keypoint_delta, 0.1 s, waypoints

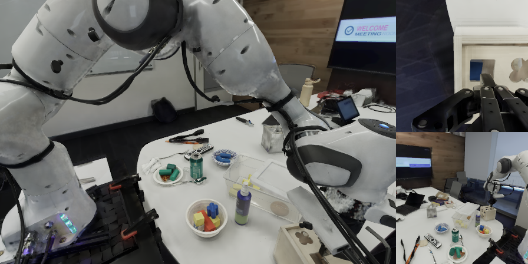R 306 486 288, 0 100 0, -18 0 98, 1. Camera 652, -1 46 89, 100 2 0

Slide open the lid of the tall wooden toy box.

R505530499497501504499501495
